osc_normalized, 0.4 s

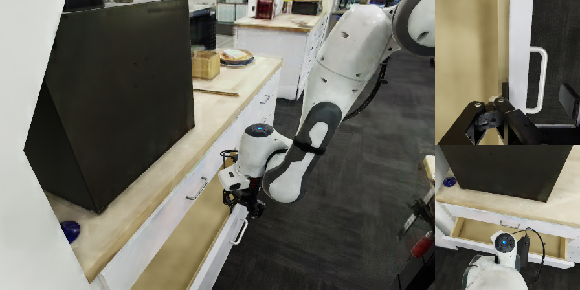R 608 -48 -200, 9 0 -100, -100 1 -9, 60. Camera 446 483 467, 35 -75 -57, -91 -42 0

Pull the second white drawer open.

[-0.297, 0.003, 0.003, 0.003, 0.015, -0.008, -0.36]
